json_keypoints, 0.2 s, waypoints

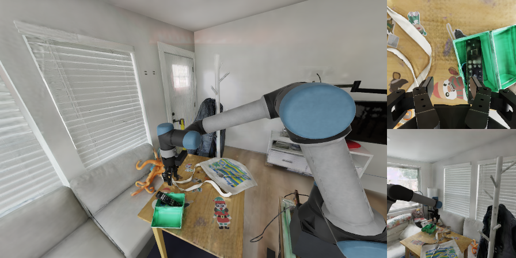R 645 206 146, -1 0 -100, -22 98 0, 53. Camera 269 569 617, 50 -79 -36, -86 -51 -6
{"arm": {"points": [645.2, 206.3, 265.6, 652.7, 170.6, 145.5, 636.5, 242.1, 145.7]}}

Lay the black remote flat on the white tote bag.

{"arm": {"points": [697.6, 278.2, 253.4, 703.8, 239.0, 133.3, 690.0, 317.6, 133.5]}}
